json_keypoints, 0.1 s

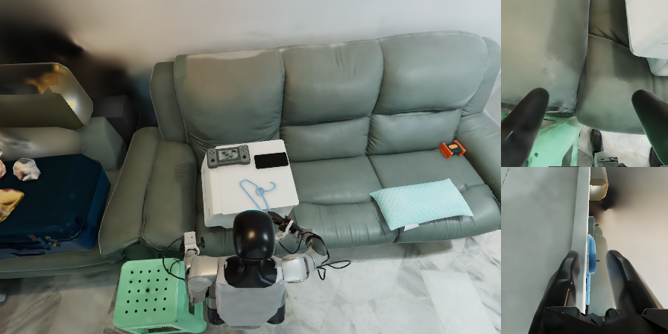R 281 -88 736, 55 84 3, 0 -4 100, 25. L 210 274 613, 70 16 -69, 15 -99 -7, 78. Camera -156 -20 1904, 51 1 -86, -2 -100 -2
{"right": {"points": [215.1, -188.1, 732.3, 280.9, -86.9, 713.9, 281.1, -88.8, 758.4]}, "left": {"points": [125.5, 254.9, 696.4, 217.1, 225.5, 609.5, 202.5, 322.2, 616.7]}}

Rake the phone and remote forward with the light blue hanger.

{"right": {"points": [220.4, -177.8, 733.8, 285.8, -76.3, 716.1, 285.9, -78.3, 760.3]}, "left": {"points": [125.6, 255.0, 696.5, 217.2, 225.7, 609.6, 202.6, 322.3, 616.8]}}
